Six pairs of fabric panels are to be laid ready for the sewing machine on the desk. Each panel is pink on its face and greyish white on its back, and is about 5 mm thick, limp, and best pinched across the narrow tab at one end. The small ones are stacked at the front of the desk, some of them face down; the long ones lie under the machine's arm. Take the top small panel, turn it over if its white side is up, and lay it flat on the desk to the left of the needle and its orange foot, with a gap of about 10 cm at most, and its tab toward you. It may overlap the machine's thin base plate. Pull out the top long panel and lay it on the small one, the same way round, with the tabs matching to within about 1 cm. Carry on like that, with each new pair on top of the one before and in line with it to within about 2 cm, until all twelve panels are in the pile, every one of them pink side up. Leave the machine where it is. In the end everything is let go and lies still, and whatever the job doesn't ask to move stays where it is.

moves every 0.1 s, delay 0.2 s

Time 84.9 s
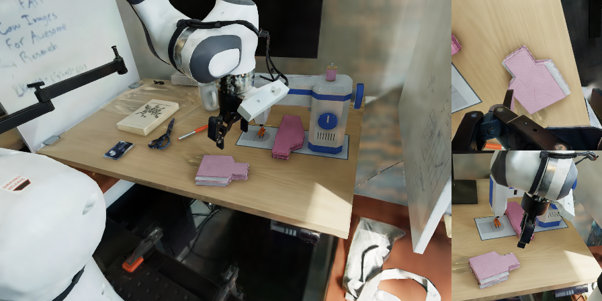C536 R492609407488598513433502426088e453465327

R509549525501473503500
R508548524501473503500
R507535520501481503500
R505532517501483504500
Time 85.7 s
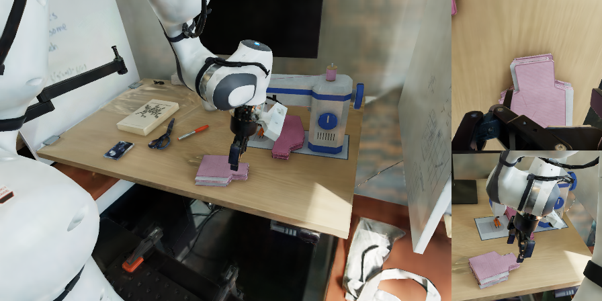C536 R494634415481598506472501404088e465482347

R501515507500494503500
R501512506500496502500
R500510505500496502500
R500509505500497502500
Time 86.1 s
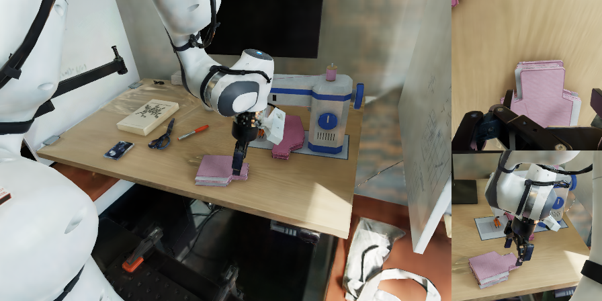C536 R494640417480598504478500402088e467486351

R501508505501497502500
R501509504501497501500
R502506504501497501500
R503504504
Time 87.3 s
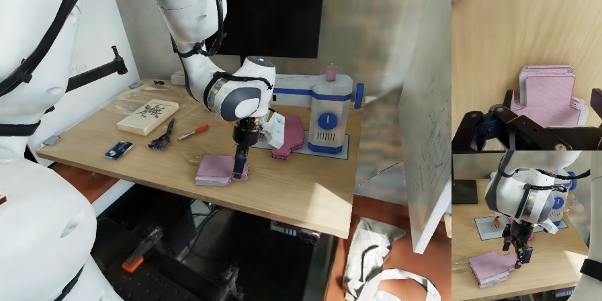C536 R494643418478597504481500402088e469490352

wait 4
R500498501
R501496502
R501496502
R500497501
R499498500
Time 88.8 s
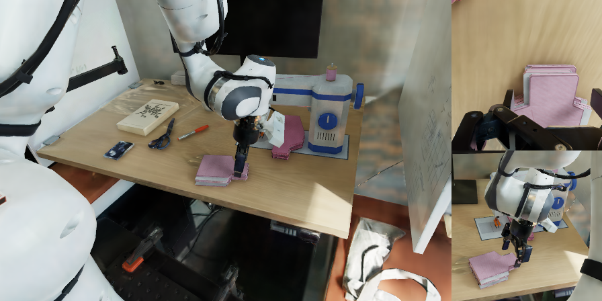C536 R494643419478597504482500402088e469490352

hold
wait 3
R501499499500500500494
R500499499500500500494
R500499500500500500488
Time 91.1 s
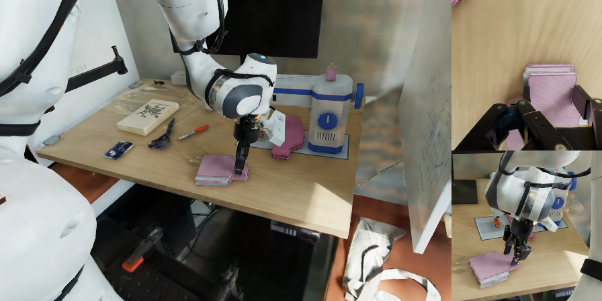C536 R494641419478597504482500402053e469488351

R474440503
R468435503
R465434502
R468441499
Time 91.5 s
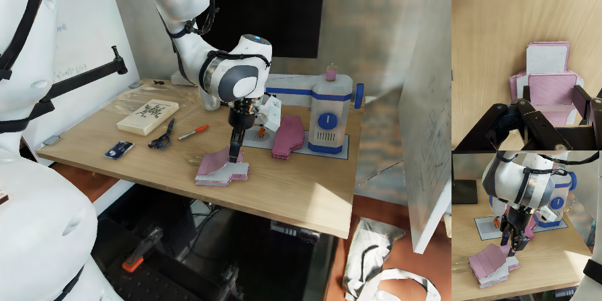C536 R489626421477597504482500402053e464480345

R473449498
R483468496
R491484496
R496495497
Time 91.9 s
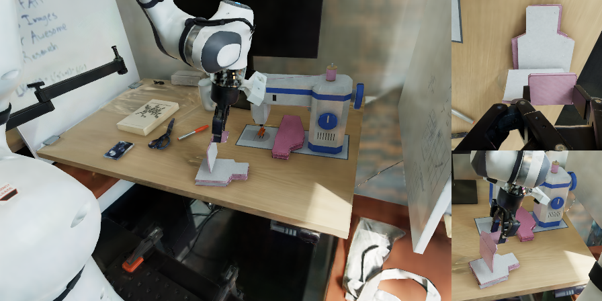C536 R480610422477597504482500402053e457472338

R498501498
hold
R500500502
R501499503
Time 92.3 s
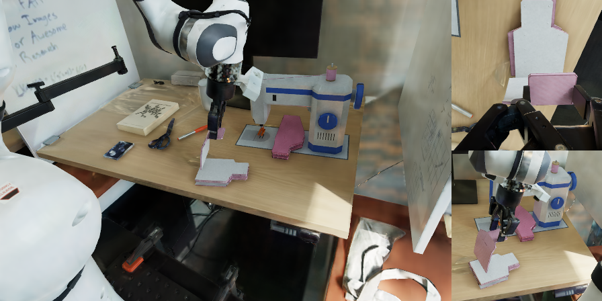C536 R479609421477597504482499402053e456470336

R501499503
R501499503
R501499503
R501499503
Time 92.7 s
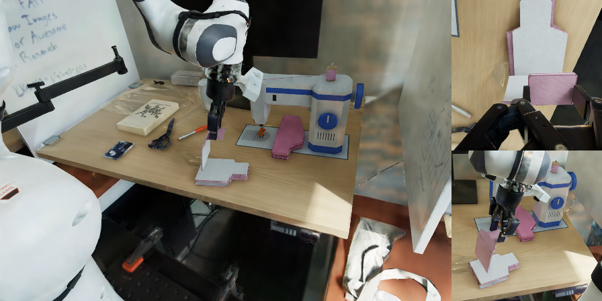C536 R479609421477597504482499402053e456470335

R501499503
R500500503
R500500503
R500501502
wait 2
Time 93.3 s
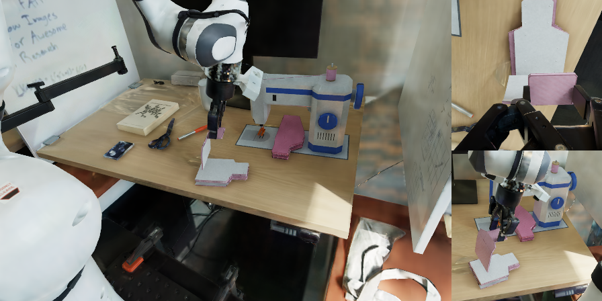C536 R479609421478597504482500402053e456470335

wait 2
R500501504500506500490
R499502508500512500490
R498503513500518501490
R496504516500522501490
R495506518500525502490
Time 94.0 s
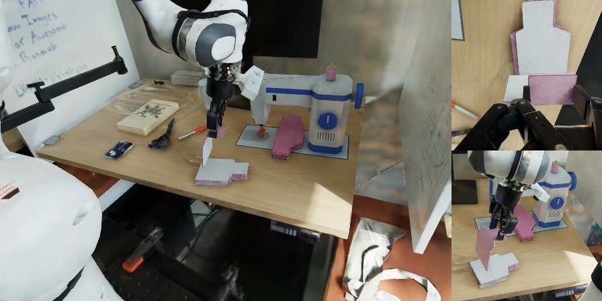C536 R480608422479598506475500403053e456470336

R495507520501526502490
R496507520501527502490
R497507520501527502490
R497507520501528502490
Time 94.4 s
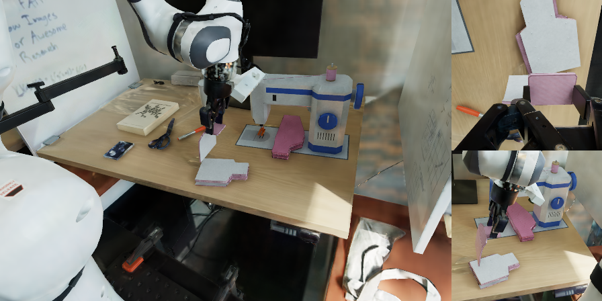C536 R478609428481597512449501414053e455471337

R498507520501528502490
R499508519501528502490
R500508519500527502490
R500508519500527501490
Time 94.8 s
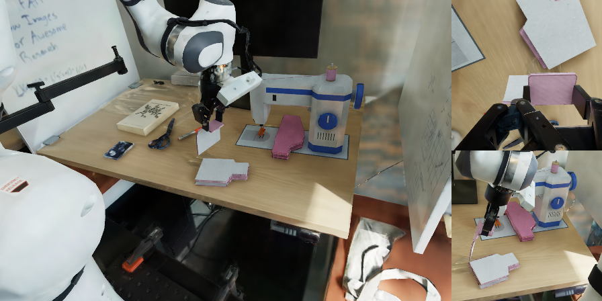C536 R477609434484597518428501431053e453472339

R501507520500527501490
R500508520501528501490
R501508521501528501490
R502509524501528501490
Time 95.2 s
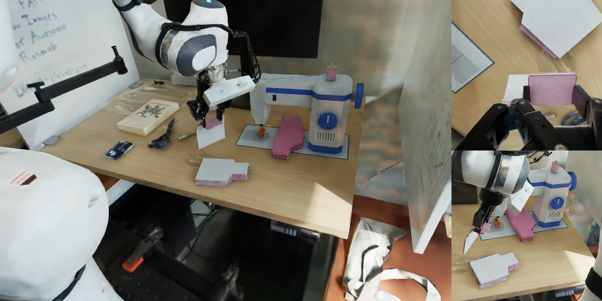C536 R476610439489597522412501453053e451473342

R504510528502527501490
R507512537503527501490
R510514543503527501490
R513516548503525501490
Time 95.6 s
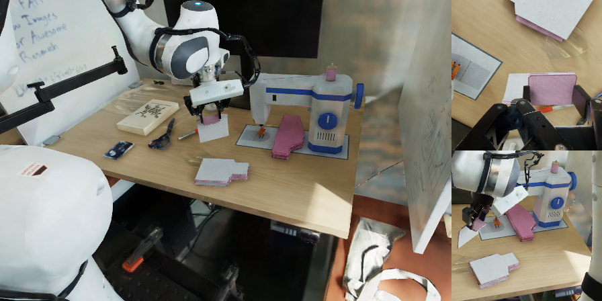C536 R475611446495596526402500479053e448476346

R514517551504524500490
R514516547503520500490
R514517548504518499490
R515516549504518499490
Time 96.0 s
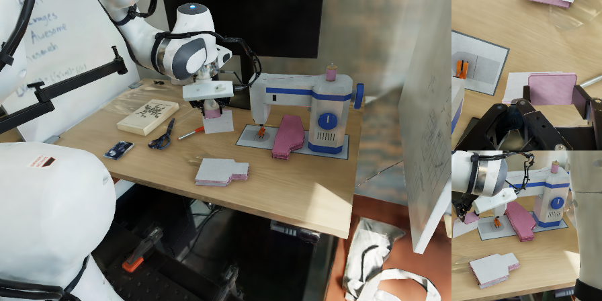C536 R476612457500595530400500501053e446481352

R516516551504518499490
R517517552504518498490
R516518553504517498490
R515518549503516498490
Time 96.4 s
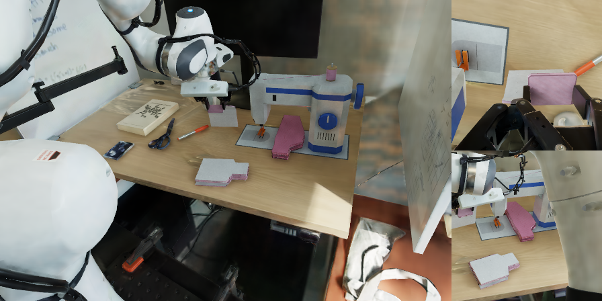C536 R479615472507594534402499522053e442491361

R507522523500510499490
R499526496497506500490
R494527476495502501490
R494529468494501502490
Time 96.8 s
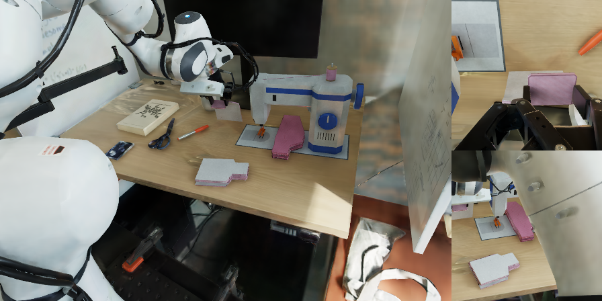C536 R480619482512593536406499533052e439499366

R493533464493501502490
R491536463493501503490
R493528472495501502490
R493530475495501502490
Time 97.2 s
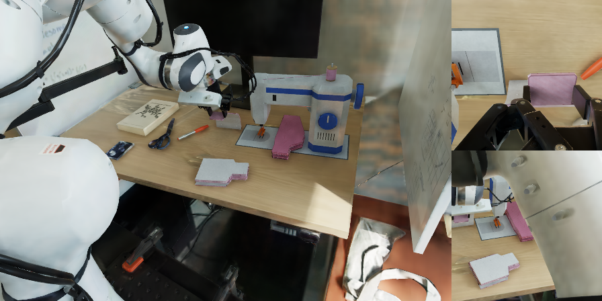C536 R478627475511595530406500534052e438500367

R495531478496501502490
R495533479496501502490
R496532481496501502490
R498525486497501502490
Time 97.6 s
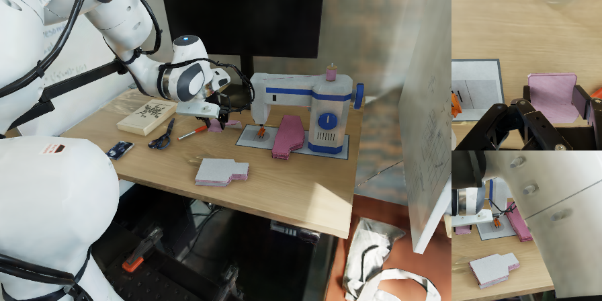C536 R475636467510597524406501534052e437502368

R500521489
R501518491
R501517492
R502516492
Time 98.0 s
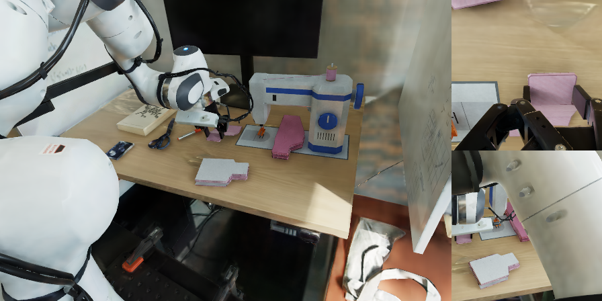C536 R474642464509597522406501534052e437504369

R502516492
R502515492
R501515492
R501513493
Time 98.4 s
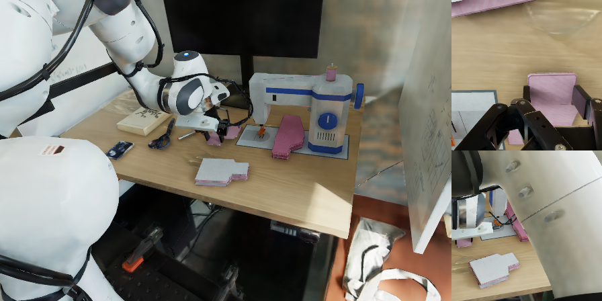C536 R474645463509597522406501535052e438506370

R502511494
R503508494
R503506495
R503506495
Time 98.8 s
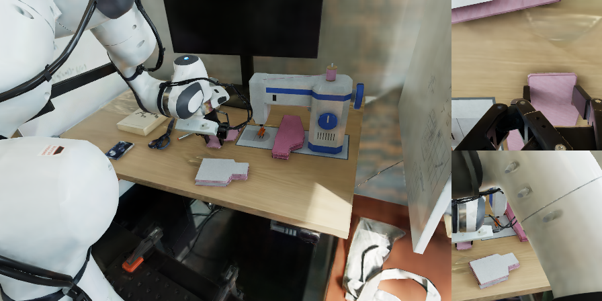C536 R473647462509597522406501535052e438507370

R503505495
R503505496
R502504497
R501502498
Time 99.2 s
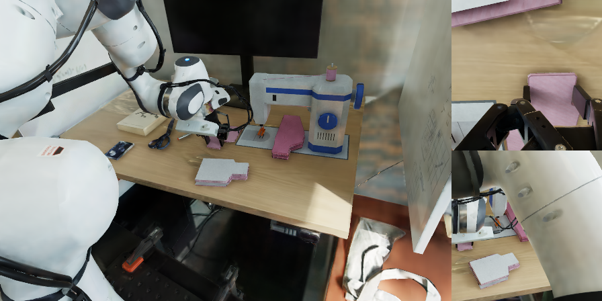C536 R474648462509597522407500536052e438507370

hold
hold
hold
R499499500499499500536
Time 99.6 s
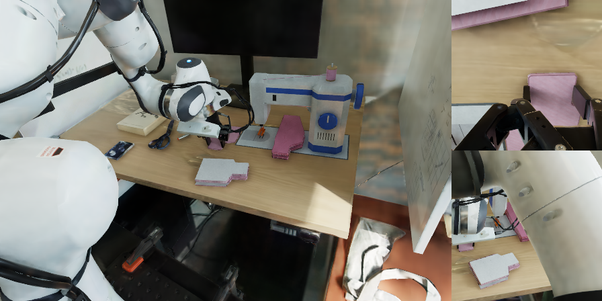C536 R474648461508597522406500535052e439507370

R499499500499500500536
R499498500499500500535
R499497500499500500526
R501482492499500500516
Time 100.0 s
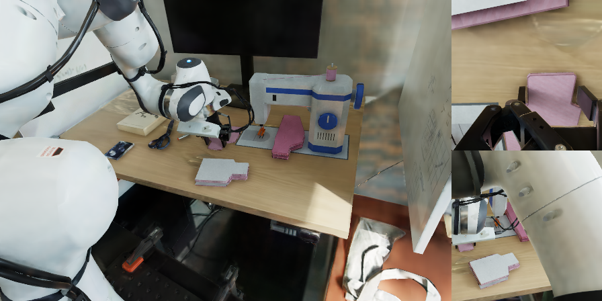C536 R474648461508597522406500535067e439507370

R503468484499500500507
R515463477
R526462472500500500500
R535466468
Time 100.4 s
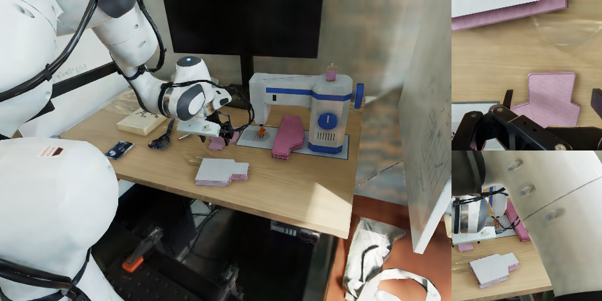C536 R475645460508597522406500535088e440504369

R530475473
R530480475501499500500
R529482477
R533483476
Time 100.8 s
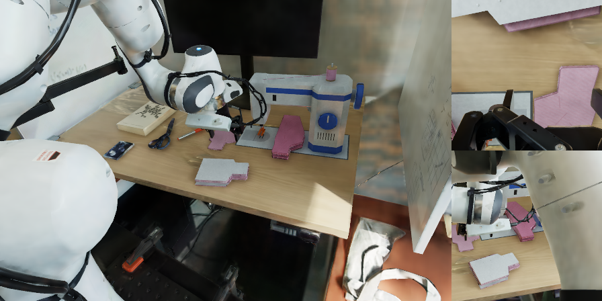C536 R486638453509597522406501535088e445497365

R526485481
R530486483
R532488484501500500500
R537489484
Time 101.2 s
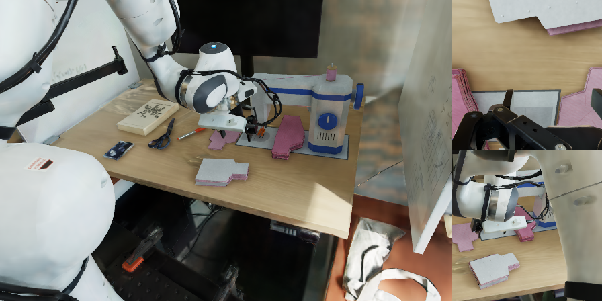C536 R496635447509597523406501535088e451494362

R530491487
R532494489502499500500
R534496491
R540498492
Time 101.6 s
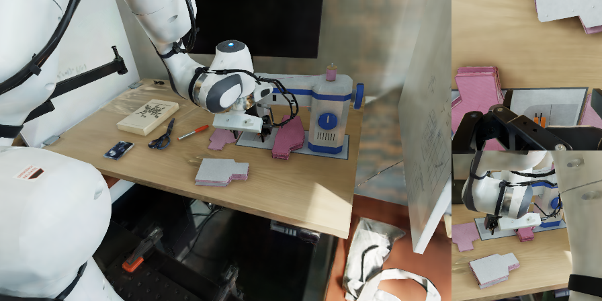C536 R507634443509597523406501535088e458493360

R534498495
R535501499
R532505502501499500500
R530509503
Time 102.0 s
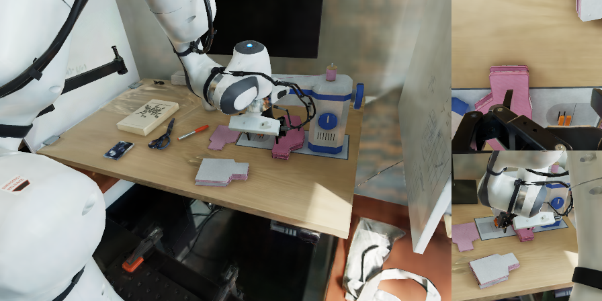C536 R518634439510596525406500535088e464494358

R528510503
R523509504
R516511506
R510512507
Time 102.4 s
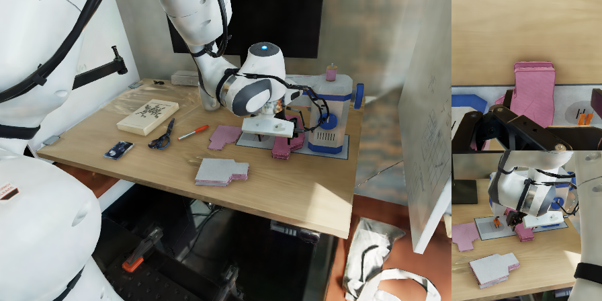C536 R527636438510596526406501535088e469496357

R506513508
R505513508
R506512507500499501500
R506511507
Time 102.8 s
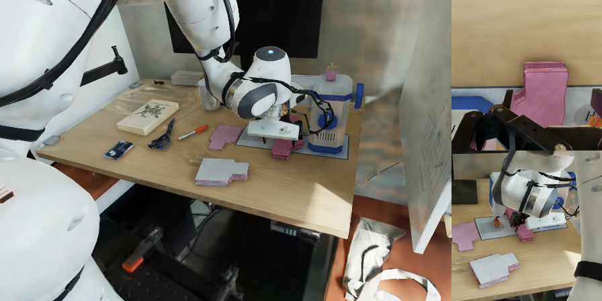C536 R528639439510596526406501535088e471499358

R507511506
R507508506
R506505506
R505503506
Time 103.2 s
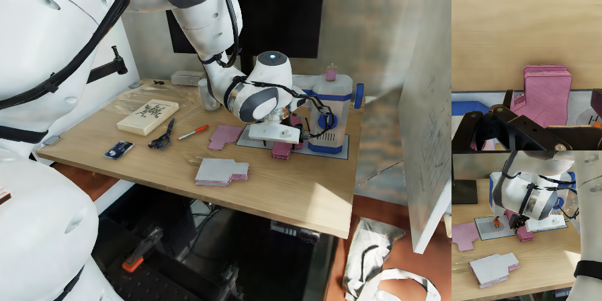C536 R529642439509596526406500535088e472501359

R505502506
R504501505
R504501504
R502502502
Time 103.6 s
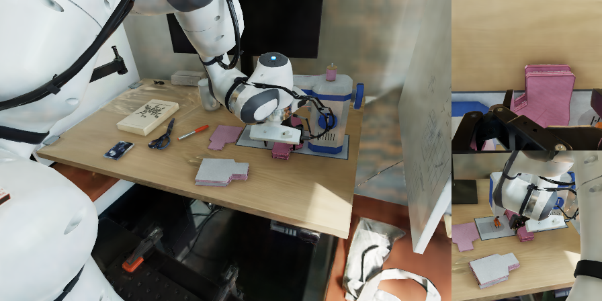C536 R529642440510596526406500534088e473502359

hold
hold
hold
R498499499
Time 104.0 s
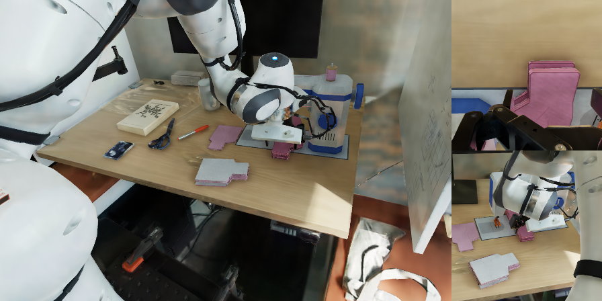C536 R531642441510596527406501534088e473503359

R499499499
hold
hold
hold
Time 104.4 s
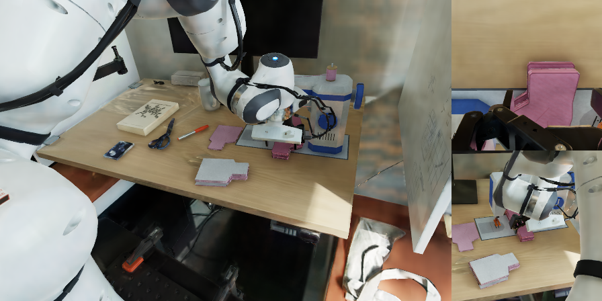C536 R530643441509596526406500533088e473503359

hold
hold
R499498499500500500494
R499498499500500500494
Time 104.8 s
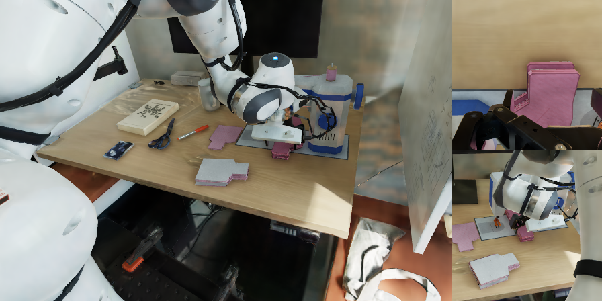C536 R530643441509596526406500534088e473503359

R499498499500500500488
R499498499500500500492
R499498499500500500488
R499498499500500500494
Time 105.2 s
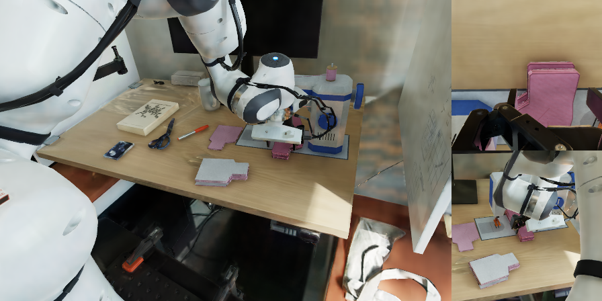C536 R530643441509596526406500534074e473503359

R499498499500500500462
R499499498500500500467
R498499498500500500469
R498500498500500500480
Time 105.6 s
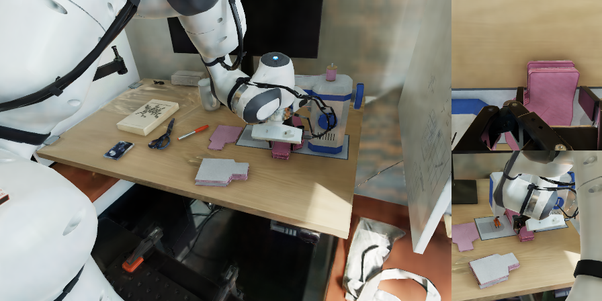C536 R530642441509596526406500534061e473503359

R498500498500500500483
R499500498500500500483
R499500498500500500483
hold
